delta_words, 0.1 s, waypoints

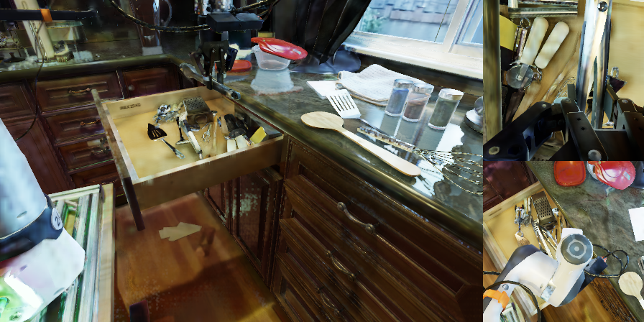R -74 224 726, -3 100 0, -79 -2 -61, 27. Camera 293, 0 55 83, 100 0 0

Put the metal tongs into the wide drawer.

R left 90 down 20 near 40 cw 4 tipright 2 close 27
